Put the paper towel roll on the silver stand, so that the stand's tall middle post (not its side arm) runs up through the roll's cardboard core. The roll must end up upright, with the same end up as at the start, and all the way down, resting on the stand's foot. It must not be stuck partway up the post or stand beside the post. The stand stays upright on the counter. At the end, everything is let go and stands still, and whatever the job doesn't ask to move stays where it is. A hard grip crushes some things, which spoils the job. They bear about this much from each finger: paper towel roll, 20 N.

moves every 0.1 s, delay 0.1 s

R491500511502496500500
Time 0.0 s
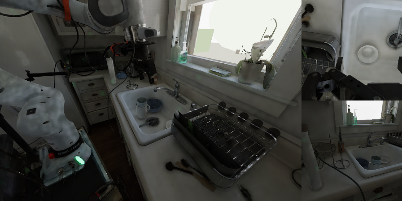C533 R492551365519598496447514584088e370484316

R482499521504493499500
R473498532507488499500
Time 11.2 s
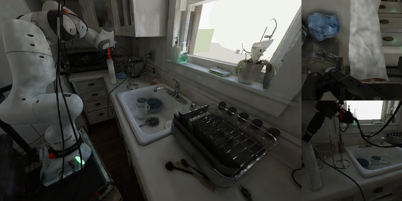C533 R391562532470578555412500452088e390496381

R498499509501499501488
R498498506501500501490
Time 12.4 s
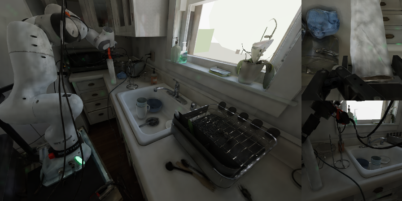C533 R390562535469577556412499453069e390498384

hold
hold
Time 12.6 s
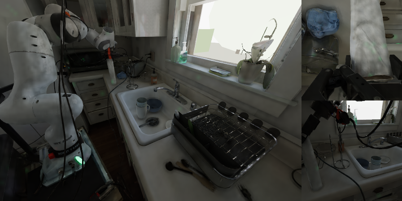C533 R390562535469577556412499452065e390498384

hold
R501501499
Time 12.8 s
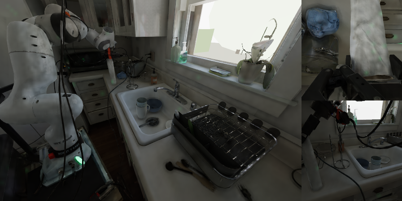C533 R390562535469577556412499452065e390498384

R501501499
R501501499
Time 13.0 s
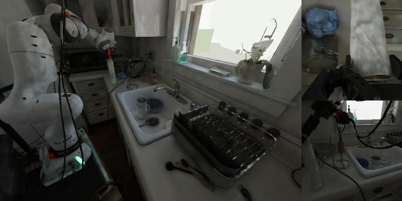C533 R390562535468576556412499452065e390498384

hold
R500501499500500500491
R500501499500500500491
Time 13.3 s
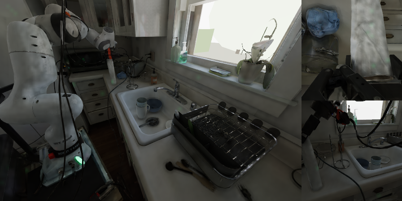C533 R390562535468577556412499452063e390498384

R500500499500501500494
hold
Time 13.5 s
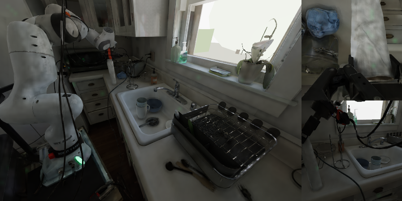C533 R390562535468577556412499452056e390498384

hold
hold
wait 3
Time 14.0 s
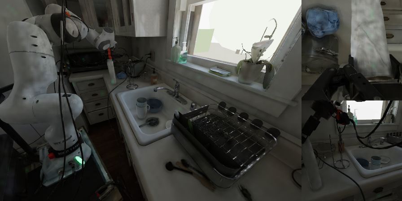C533 R390562535468576556412499452056e390498384

hold
R500497499
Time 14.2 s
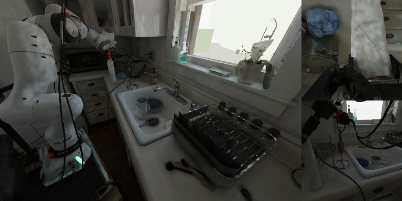C533 R390562535469576556412499452056e390498383

R500494499
R500488499
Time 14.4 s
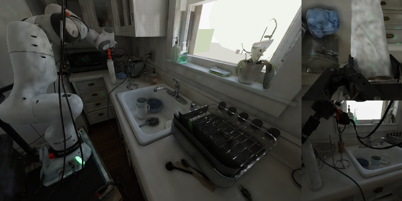C533 R390562535469576557412499452056e390498383

R500482499
R500484499
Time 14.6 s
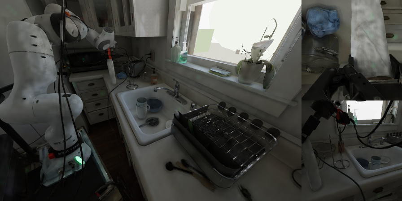C533 R390562535469576557412499452056e390497383

R500487499
R500493499
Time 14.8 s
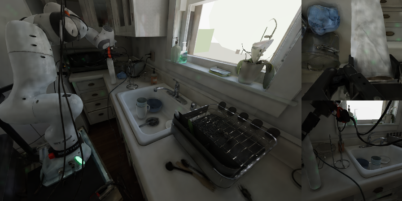C533 R391559535469575558412499453056e390497382

R500496499
R500497499
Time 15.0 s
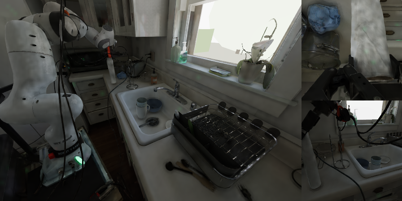C533 R391559535469575558412499453056e390497382

R500497499
R499497499
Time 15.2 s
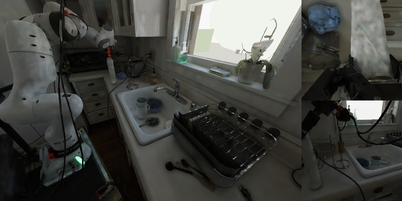C533 R391559535469576558412500453056e390497382

R499497500
R500497501
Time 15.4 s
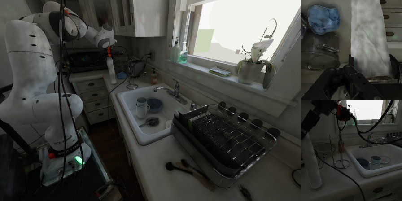C533 R390558535469576557412499453056e390496382

R501499501
hold
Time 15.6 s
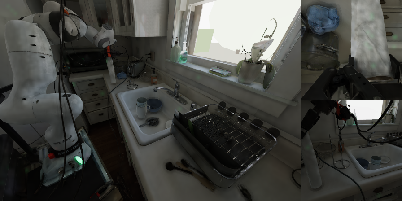C533 R390558535469576556412499452056e390496382

R501501502
R500501502
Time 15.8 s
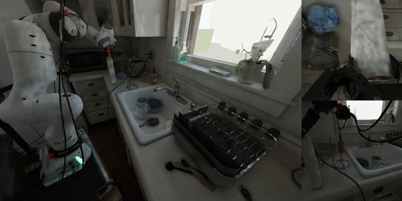C533 R391558535469576556412499452056e390496382

R500501502
R500502502
R502488498
R504474494
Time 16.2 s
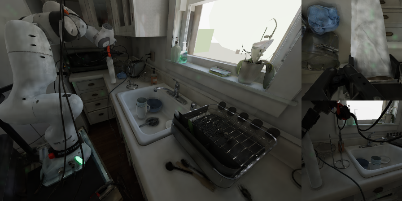C533 R390557535469577556412499452056e390496382

R507453487500502500500
R509436481500504500500
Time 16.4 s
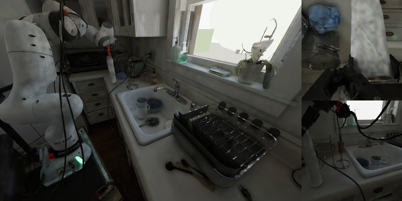C533 R391554535470577556412500453056e390496381

R509425475500507500500
R509422472500508501500
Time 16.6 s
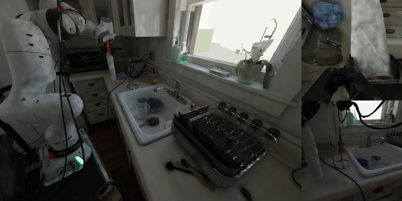C533 R393545533472577557411500455056e391494379

R508423471500509501500
R508425472500509501500
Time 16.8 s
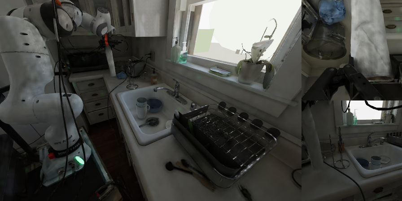C533 R395533530474577559409501459056e391491374

R509427473500510501500
R509428474500510501500
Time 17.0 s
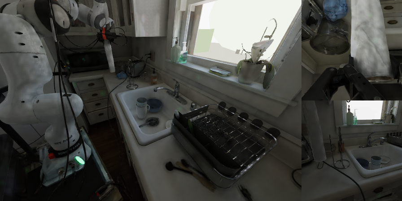C533 R397521526477577560407501464056e392489370

R509428475501510500500
R509428476501510500500
